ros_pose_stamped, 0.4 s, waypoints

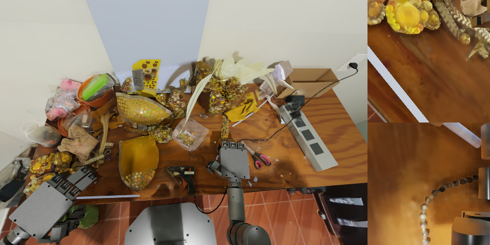R 446 -210 15, 16 10 -98, -75 66 -6, 25, tips -61 -74 131, -64 -104 128, -40 -121 127, -5 -90 65. L 350 288 65, 8 -15 -99, 96 -25 11, 69, tips -59 74 136, -71 150 129, -49 176 130, -11 105 32. Camera 304 17 674, 43 -12 -90, -9 -99 9
right_pose: {position: {x: 0.4465, y: -0.2101, z: 0.0150}, orientation: {x: -0.410, y: 0.907, z: 0.011, w: 0.095}}
right_gripper: {position: 0.0249}
right_thumb: {thumb_x: -0.0606, thumb_y: -0.0737, thumb_z: 0.1307}
right_index: {index_x: -0.0637, index_y: -0.1037, index_z: 0.1275}
right_middle: {middle_x: -0.0397, middle_y: -0.1210, middle_z: 0.1270}
right_ring: {ring_x: -0.0055, ring_y: -0.0904, ring_z: 0.0649}
left_pose: {position: {x: 0.3503, y: 0.2882, z: 0.0651}, orientation: {x: 0.789, y: 0.609, z: -0.015, w: 0.082}}
left_gripper: {position: 0.0692}
left_thumb: {thumb_x: -0.0591, thumb_y: 0.0735, thumb_z: 0.1357}
left_index: {index_x: -0.0713, index_y: 0.1503, index_z: 0.1288}
left_middle: {middle_x: -0.0493, middle_y: 0.1761, middle_z: 0.1298}
left_ring: {ring_x: -0.0111, ring_y: 0.1047, ring_z: 0.0323}

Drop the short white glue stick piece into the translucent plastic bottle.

right_pose: {position: {x: 0.4369, y: -0.2038, z: 0.0107}, orientation: {x: -0.410, y: 0.907, z: 0.015, w: 0.093}}
right_gripper: {position: 0.0260}
right_thumb: {thumb_x: -0.0603, thumb_y: -0.0741, thumb_z: 0.1302}
right_index: {index_x: -0.0635, index_y: -0.1033, index_z: 0.1272}
right_middle: {middle_x: -0.0394, middle_y: -0.1202, middle_z: 0.1264}
right_ring: {ring_x: -0.0055, ring_y: -0.0904, ring_z: 0.0647}
left_pose: {position: {x: 0.3504, y: 0.2881, z: 0.0652}, orientation: {x: 0.789, y: 0.609, z: -0.015, w: 0.083}}
left_gripper: {position: 0.0723}
left_thumb: {thumb_x: -0.0591, thumb_y: 0.0736, thumb_z: 0.1356}
left_index: {index_x: -0.0710, index_y: 0.1495, index_z: 0.1287}
left_middle: {middle_x: -0.0489, middle_y: 0.1753, middle_z: 0.1298}
